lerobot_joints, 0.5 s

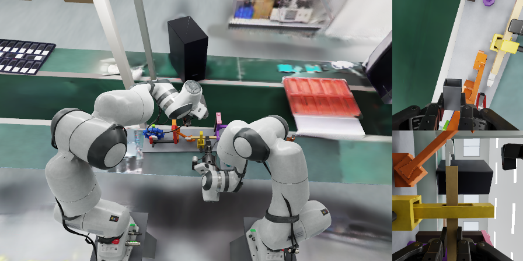R joints 22 44 24 -143 -144 76 79, 484 -61 110, 100 7 1, -1 -1 100, 17. L joints -10 14 -21 -120 26 136 23, 535 71 210, 20 12 -97, -93 -28 -22, 24. Camera -132 6 1185, 53 0 -85, 4 -100 2
{"right_j1.pos": 21.8, "right_j2.pos": 44.0, "right_j3.pos": 24.5, "right_j4.pos": -143.4, "right_j5.pos": -144.3, "right_j6.pos": 76.0, "right_j7.pos": 79.2, "right_grip.pos": 19, "left_j1.pos": -10.3, "left_j2.pos": 14.3, "left_j3.pos": -21.4, "left_j4.pos": -119.7, "left_j5.pos": 25.8, "left_j6.pos": 136.1, "left_j7.pos": 23.5, "left_grip.pos": 27}

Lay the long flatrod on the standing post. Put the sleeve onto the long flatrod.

{"right_j1.pos": 20.7, "right_j2.pos": 43.1, "right_j3.pos": 23.6, "right_j4.pos": -145.1, "right_j5.pos": -146.2, "right_j6.pos": 76.6, "right_j7.pos": 79.1, "right_grip.pos": 0, "left_j1.pos": -10.3, "left_j2.pos": 14.3, "left_j3.pos": -21.4, "left_j4.pos": -119.7, "left_j5.pos": 25.8, "left_j6.pos": 136.1, "left_j7.pos": 23.5, "left_grip.pos": 0}
